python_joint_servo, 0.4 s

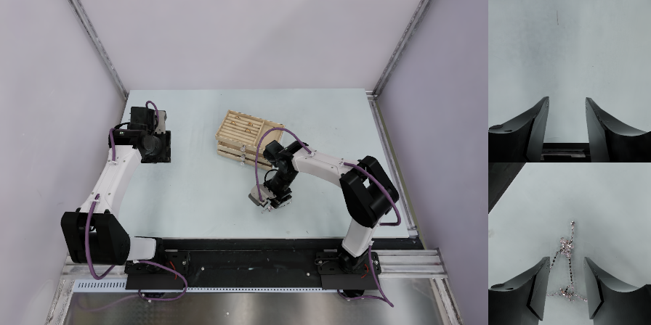R joints 39 101 66 -57 -33 -95, 193 -70 53, -36 39 -84, 73 68 0, 38. L joints -3 77 67 -51 -2 -2, 300 295 171, 50 0 -86, -1 -100 0, 40. Camera -181 14 952, 51 1 -86, 0 -100 -1
right.servo_j([0.677, 1.762, 1.149, -0.994, -0.569, -1.652])
right.gripper.move(0.038)
left.servo_j([-0.047, 1.337, 1.173, -0.886, -0.028, -0.036])
left.gripper.move(0.040)

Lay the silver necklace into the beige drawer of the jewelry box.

right.servo_j([0.678, 1.773, 1.130, -0.940, -0.562, -1.650])
right.gripper.move(0.039)
